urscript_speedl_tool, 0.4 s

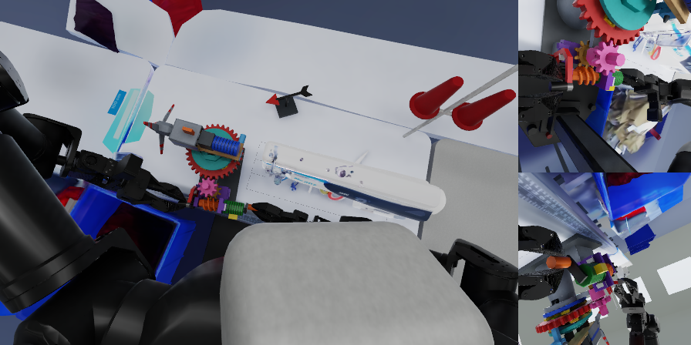R -12 799 51, -92 10 37, 6 -91 41, 19. L -223 723 59, 69 67 -29, -15 -26 -95, 15. Camera 863, 0 98 20, 100 0 0

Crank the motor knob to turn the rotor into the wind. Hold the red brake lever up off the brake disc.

speedl(in_tool([-0.014, 0.049, 0.004, 0.00, 0.00, 0.00]), a=5) # right
rq_move(246) # right
speedl(in_tool([0.000, 0.000, 0.000, 0.00, 0.00, 0.00]), a=5) # left
rq_move(255) # left
